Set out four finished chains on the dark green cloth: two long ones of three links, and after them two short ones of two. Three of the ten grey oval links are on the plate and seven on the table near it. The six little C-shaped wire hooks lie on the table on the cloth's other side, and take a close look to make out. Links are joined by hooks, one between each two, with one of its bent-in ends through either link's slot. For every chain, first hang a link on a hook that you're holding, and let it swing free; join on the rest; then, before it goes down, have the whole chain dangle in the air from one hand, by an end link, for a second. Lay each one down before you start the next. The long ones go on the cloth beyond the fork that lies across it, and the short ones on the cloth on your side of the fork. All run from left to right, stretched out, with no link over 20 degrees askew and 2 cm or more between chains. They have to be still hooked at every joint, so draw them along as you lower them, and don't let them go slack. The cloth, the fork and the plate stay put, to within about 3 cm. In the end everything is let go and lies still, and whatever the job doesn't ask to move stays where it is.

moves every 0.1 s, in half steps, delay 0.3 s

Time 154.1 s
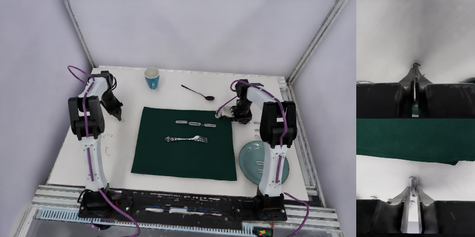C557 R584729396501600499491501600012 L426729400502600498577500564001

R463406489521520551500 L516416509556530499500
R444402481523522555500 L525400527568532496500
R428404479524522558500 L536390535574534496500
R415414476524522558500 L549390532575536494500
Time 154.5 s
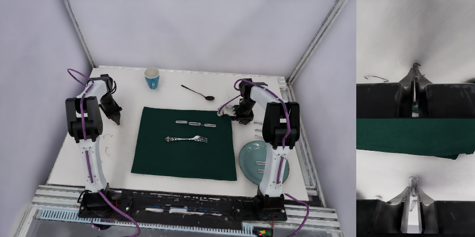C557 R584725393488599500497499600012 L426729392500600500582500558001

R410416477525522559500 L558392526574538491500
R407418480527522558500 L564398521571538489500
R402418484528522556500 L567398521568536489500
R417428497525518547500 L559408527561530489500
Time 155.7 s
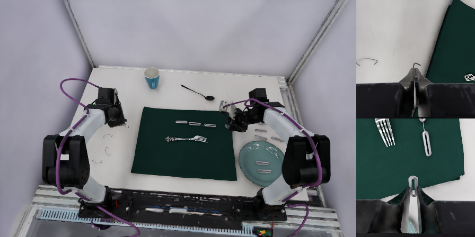C557 R556705374440575528531489595012 L440708382509583555596478518001

R408428496526514545500 L572410501554530488500
R405422496527514548500 L577406498557532488500
R403418499528516549500 L578404496557532488500
R414422500529516545500 L571408496552530487500
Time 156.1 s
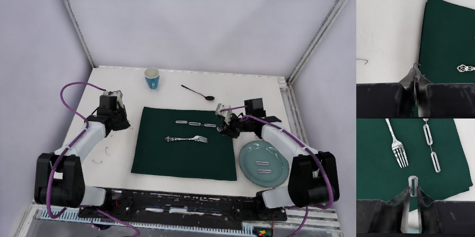C557 R545702368432564536539490591012 L447704377516574565597476503001

R413418502529518547500 L575404494554532488500
R412414506531522549500 L576402492557532488500
R424416510529520545500 L569412492553530490500
R420412510531522549500 L571406489556530489500
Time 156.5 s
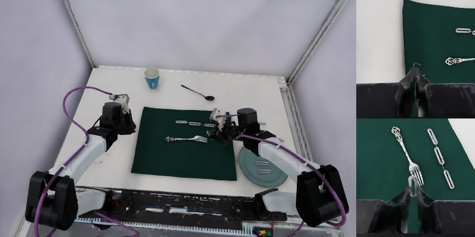C557 R534700363425552542545493589012 L454699374524564573596475490001

R418404513533526555500 L574402488560530487500
R434410515531524549500 L563410493554526488500
R428408513532524554500 L567406491557528488500
R429406521532528557500 L568400493560528487500
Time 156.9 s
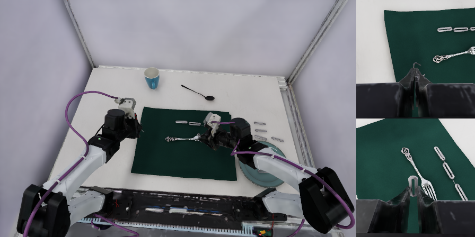C557 R523698359422539549552495586012 L463695370534553578594477474001

R416412524529526552500 L574402488562530487500
R403410525525518544500 L572400487561530486500
R411400538525518539500 L560398493559526485500
R436392542525516537500 L561396496562528484500
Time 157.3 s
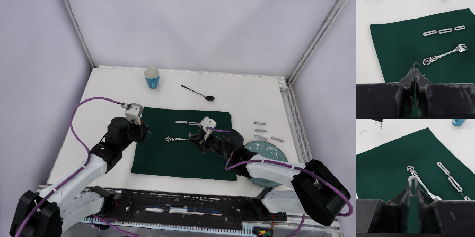C557 R512696357422524557559497581012 L471692366544540580590482459001

R459394534523512532500 L564394491565530484500
R479408524519508527500 L555402494556526485500
R483416520518506523500 L556408499545522484500
R482418517518504523500 L552412504536516485500
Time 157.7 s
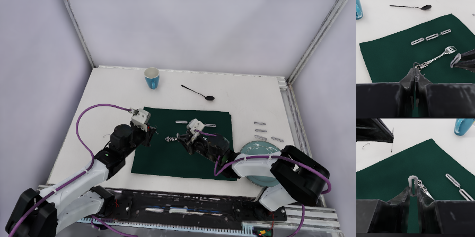C557 R501695358423516562563499578012 L479688364555524580583492445001

R482418517518504523500 L553418503529514485500
R483426512516502522500 L550416503528512483500
R488444506512500517500 L542408507529510482500
R494466501507500510500 L539402512529508482500
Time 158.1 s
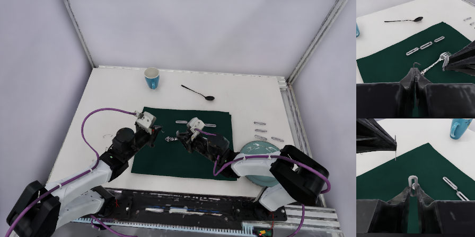C557 R501692360425512565565499576012 L485687364560518578579497439001

R498484499504500505500 L539398512528508479500
R498492499 L540398510527508481500
L540400507527508481500
L535404507527508481500
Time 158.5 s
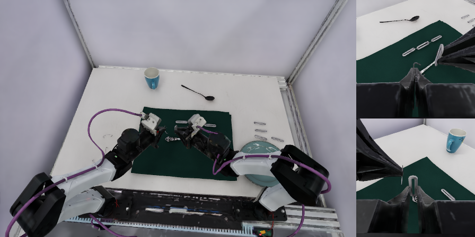C557 R499686361424504565565499576012 L488688364561517577579499438001

L528406506524508481500
L524408505524508481500
L522408504523508480500
L522408504523508480500
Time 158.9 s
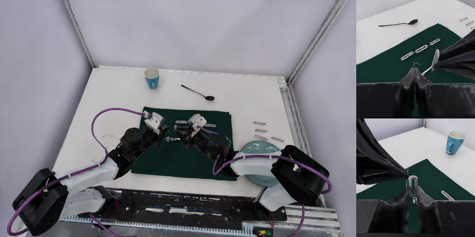C557 R499684361424502565565499576012 L491686365561516577578500438001

R501504498 L520410503523508480500
R501504498 L519416502522508481500
R501504498 L514438498515506486500
R501506498 L509462494510506493500
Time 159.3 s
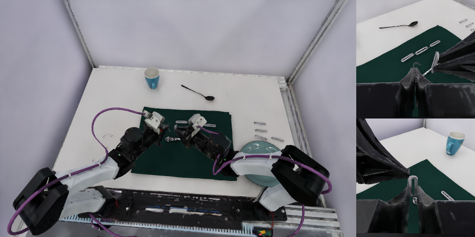C557 R499684361424502565565499576012 L492683366562512578578500438001

R500508500 L508482493505506496500
R500508500 L504500495
R500508500 L502508497
R500508500 L500510497
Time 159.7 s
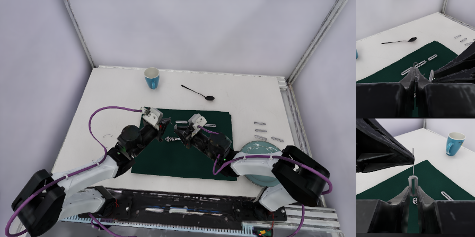C557 R499684361424502565565499576012 L493674366564502577577500436001

R500506500 L497510500
R500506500 L497512500
R500504500 L497512500
L497510500
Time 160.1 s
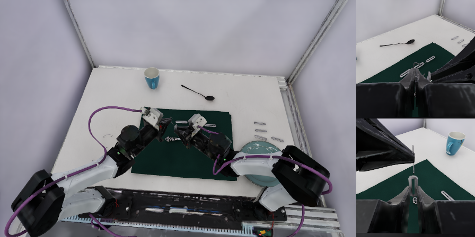C557 R499684361424502565565499576012 L494674366565501576576500435001

L497510500
L497510500
L497510500
L497510500
L497510500
L497510500
L498510499
L498510499
L498510499
R500496500 L497510500
R499488502 L497508500
R498482503 L498504499
R498472503
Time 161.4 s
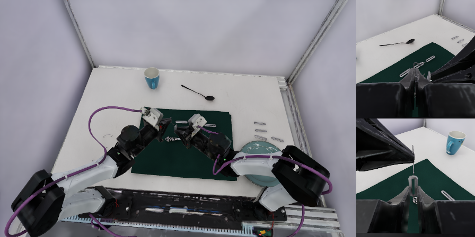C557 R499684361424503565565499576012 L494674366565502576576500435001

R499466502
R499464502
R500470500
R496482505
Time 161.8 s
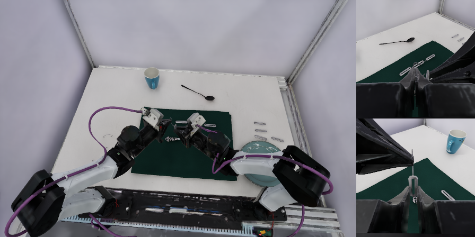C557 R499684362424504565565499576012 L494675366565503576576500435001

R492490507
R492492507
R490496510
R489502512
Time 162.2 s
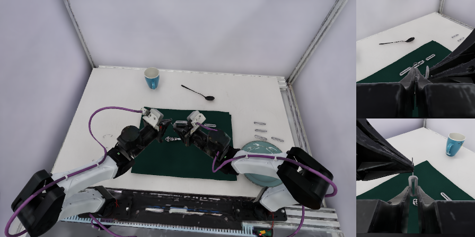C557 R498681362424504565565499576012 L494675366565503576576500435001

R490502510
R491498508
R496492505
R496490505
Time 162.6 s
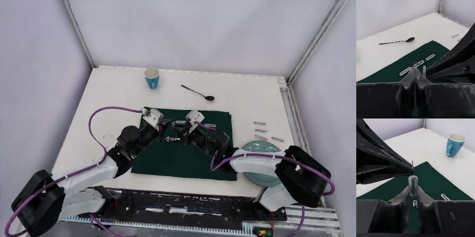C557 R497681363424504565565499576012 L494675366565503576576500435001

R498490503
R498490503
R498492503
R498494503
R499494502
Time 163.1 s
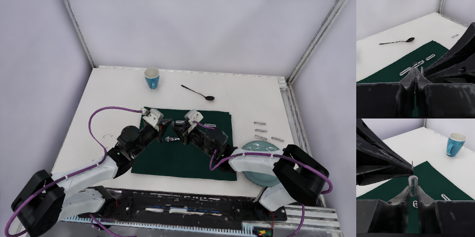C557 R496682363424504565565499576012 L494675366565503576576500435001

R499494502
R502494501
R502496501
hold
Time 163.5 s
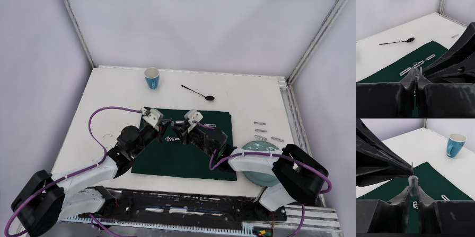C557 R496682364424504565565499576012 L494675366565502576576500435001

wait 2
R500512497
R500524497
R501538498
R503552500
R506548495
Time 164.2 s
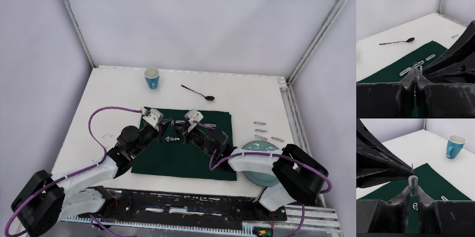C557 R496680364424501565565499576012 L494675366565502576576500435001

R508534493
R508522493498500496516
R509522494498500496516
R508524493496500495514
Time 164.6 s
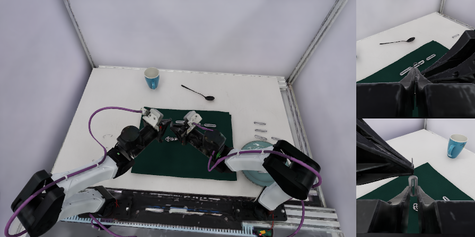C557 R495684364424501565565500576012 L493675366565503576576500435001

R509526494496500495500
R508524493496500495500
R505518496
R502510497
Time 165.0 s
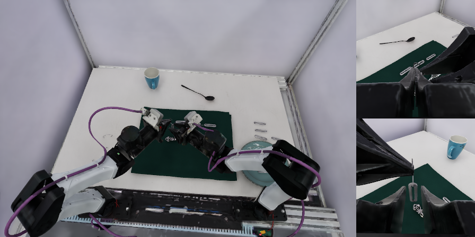C557 R495685364424500565565500576027 L493675366565503576576500435001

R508504493
R515502486
R528502479494494485500
R539492475489490474500
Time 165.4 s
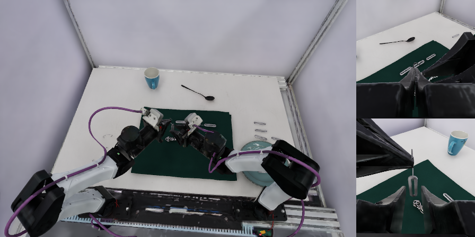C557 R496687364424503565565500576028 L493675366565503576576500435001

R551486469487486465500
R564502468484484455500
R574528468477482448500
R581544466472480441500
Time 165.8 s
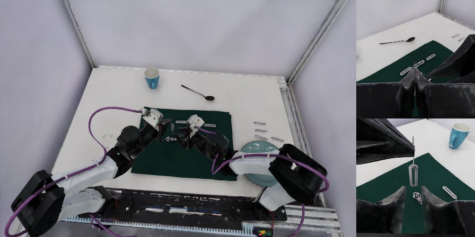C557 R500687361423509564564498577028 L493675366565503576576500435001

R589548462472480441500
R594546458472478444500
R573538460475480456500
R576536460477480458500
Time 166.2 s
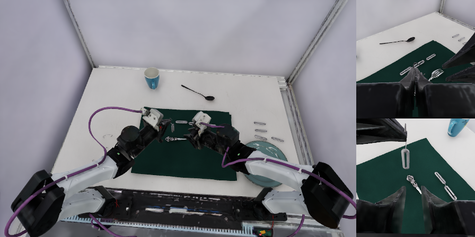C557 R513687358424531558558490581028 L493675366565503576576500435001

R577532458477480460500
R572522464481482466500
R579516465483482467500
R581516463481480466500
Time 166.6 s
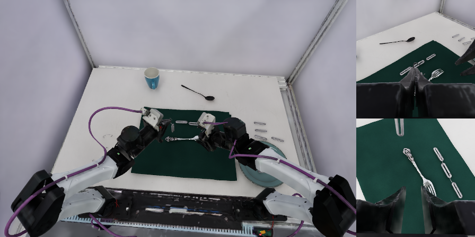C557 R523693355429549550551488585028 L493675366565503576576500435001

R578516464483482467500
R583516463483480467500
R584520458481480466500
R580518460481480468500
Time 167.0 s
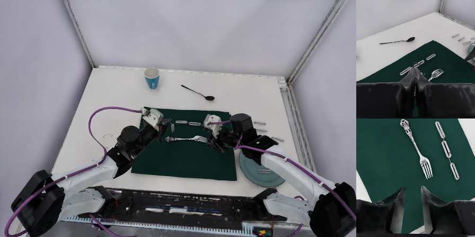C557 R535696353436564543545486588028 L493675366565503576576500435001

R582520462480480467500
R584524458477478468500
R577522461477480470500
R582524462477480468500
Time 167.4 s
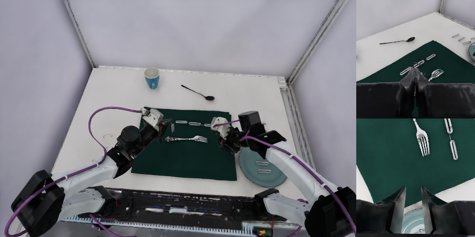C557 R549700351447577535538485591028 L493675366565503576576500435001

R583524460478480466500
R578520464480482467500
R584522466479482464500
R587522465478482463500
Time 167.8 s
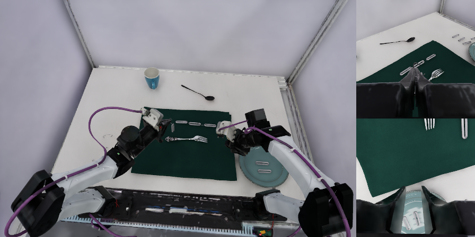C557 R560704349457587525529487595028 L493675366565503576576500435001

R576516470480484467500
R580520468478484463500
R581522469477482460500
R566514472480486467500
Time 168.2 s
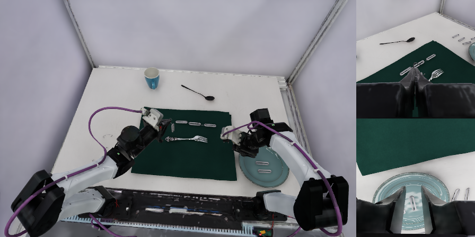C557 R570709347468593518523489597028 L493675366565503576576500435001

R569518472477486465505
R566520469475486463505
R557516468477488468500
R551520469480492477500
